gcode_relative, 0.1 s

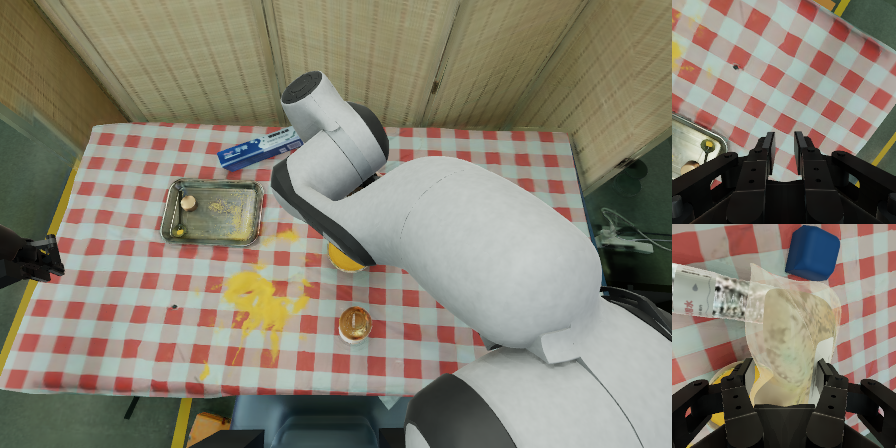R 586 -127 154, -12 -38 -92, -25 -88 39, 52. L 412 452 248, -2 1 -100, -45 89 2, 18. Camera 252 -52 865, 37 0 -93, -1 -100 0

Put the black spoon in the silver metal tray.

T1 G91 G1 X0.9 Y17.4 Z-1.4 A-0.1 B-0.1 C5.3 S13.9
T2 G91 G1 X-9.2 Y4.2 Z5.1 A0.1 B-0.1 C0.9 S18.0
